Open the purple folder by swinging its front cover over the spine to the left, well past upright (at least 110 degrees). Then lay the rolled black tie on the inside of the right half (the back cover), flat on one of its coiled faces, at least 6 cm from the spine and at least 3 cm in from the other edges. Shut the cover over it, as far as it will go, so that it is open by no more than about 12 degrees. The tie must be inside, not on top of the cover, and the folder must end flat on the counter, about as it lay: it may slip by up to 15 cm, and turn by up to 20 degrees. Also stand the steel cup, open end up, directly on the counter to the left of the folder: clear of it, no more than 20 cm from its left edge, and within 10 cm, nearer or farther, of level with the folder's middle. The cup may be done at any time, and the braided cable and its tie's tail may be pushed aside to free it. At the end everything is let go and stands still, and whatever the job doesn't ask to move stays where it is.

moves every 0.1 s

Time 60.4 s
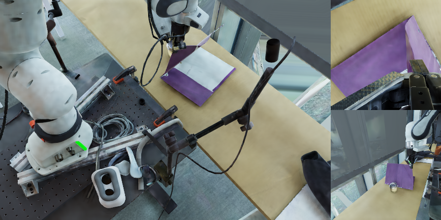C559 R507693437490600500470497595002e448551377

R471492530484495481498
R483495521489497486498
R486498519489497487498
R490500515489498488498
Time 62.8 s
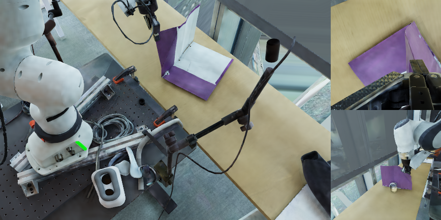C559 R491693452522593471465535587002e437555390

R502502505
R502502505
R502502505
R502502505
R502502505
R502502505
R501501505
R501501504
R499501502500501498498
R496500500499503497498
R494502501498505494498
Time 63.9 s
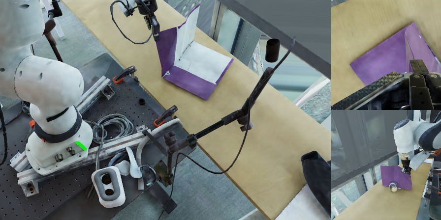C559 R491694452523593471467536587002e436555391

R492503503497507492498
R493505506495508491498
R494505508494509490498
R498503507495507493498
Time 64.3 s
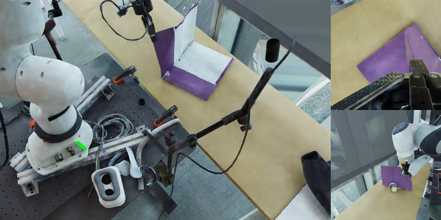C559 R488696453528590466477541588002e435557394

R501503508495506493498
R503503508495506494498
R504504508495506494498
R504503507496504495498
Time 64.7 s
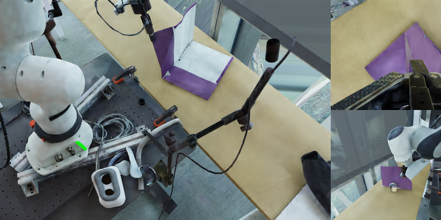C559 R487697455530587461483545588002e433560398

R504504509496504495498
R504505510496504496498
R504505510496504496498
R503504509497503497498
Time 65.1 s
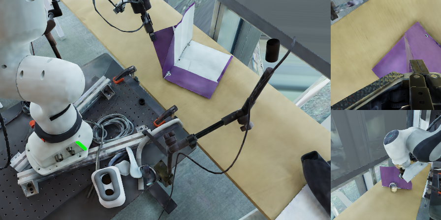C559 R487697456532584456489549586002e433563402

R503504508498502498498
R502503507
R502503506
R501503506
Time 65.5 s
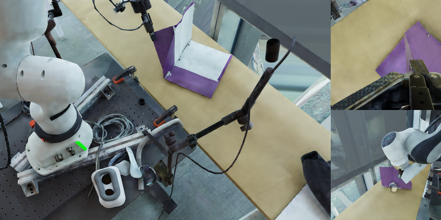C559 R488698456533582454491551585002e433565403

R501503505
R501503506
R501503506
R503497505
R505492505501501501498
R510491505503502502498
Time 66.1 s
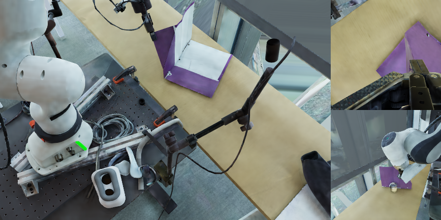C559 R489697456533582454491551585002e433565403

R513491505504502503498
R514491505505503504498
R510493505505502504498
R508493506505502504498
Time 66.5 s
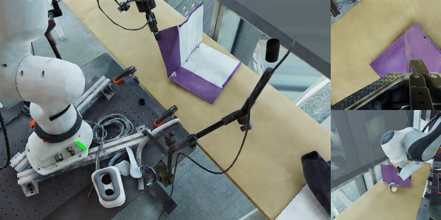C559 R492696456532583454493550586002e434565403

R507494506505501505498
R507493506506501505498
R508493506506502505498
R508493505506502505498
